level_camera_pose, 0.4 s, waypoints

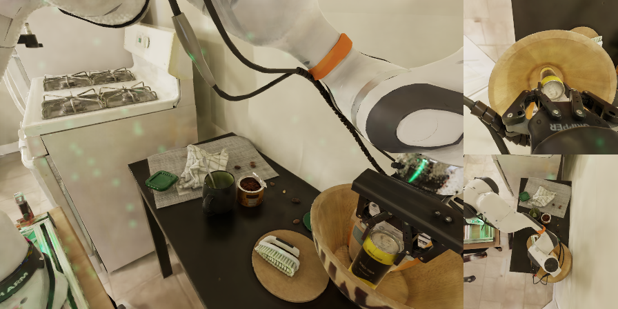R 296 378 270, -3 100 -1, -56 -1 83, 58. Camera 522, 1 54 84, 100 -2 0
R574594318497600499444499583058

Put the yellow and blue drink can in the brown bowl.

R576593315500600499443501582018
